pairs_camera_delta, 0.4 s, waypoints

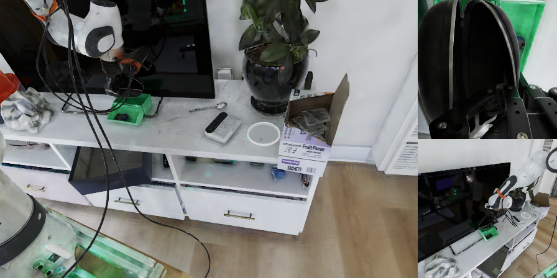R -356 -176 1027, -13 65 75, -19 72 -66, 8. Camera 701, -11 -69 -71

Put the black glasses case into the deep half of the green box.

position x=-1 y=-4 z=+10 rotation rx=-0.6 ry=-0.5 rz=+0.0 grip=-8
